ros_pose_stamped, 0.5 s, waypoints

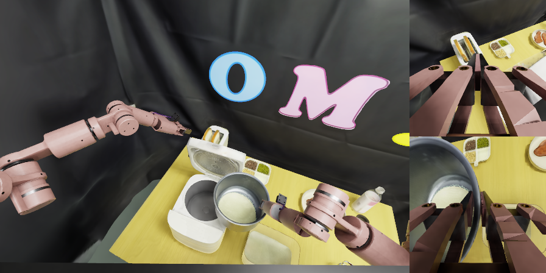R 378 -225 292, 53 -2 -85, -40 -89 -23, 10. L 668 74 394, 46 -57 -69, -78 -63 0, 0. Base. Camera 60 -1 975, 70 0 -71, 1 -100 0
right_pose: {position: {x: 0.3780, y: -0.2255, z: 0.2918}, orientation: {x: -0.932, y: 0.232, z: -0.272, w: 0.055}}
right_gripper: {position: 0.0095}
left_pose: {position: {x: 0.6675, y: 0.0736, z: 0.3940}, orientation: {x: 0.830, y: -0.394, z: 0.356, w: 0.172}}
left_gripper: {position: 0.0000}
base: {forward: 0.0000, left: 0.0000, turn_left: 0.000}

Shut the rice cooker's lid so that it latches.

right_pose: {position: {x: 0.3807, y: -0.2525, z: 0.2925}, orientation: {x: -0.932, y: 0.232, z: -0.272, w: 0.055}}
right_gripper: {position: 0.0000}
left_pose: {position: {x: 0.6601, y: 0.0463, z: 0.3974}, orientation: {x: 0.827, y: -0.399, z: 0.357, w: 0.173}}
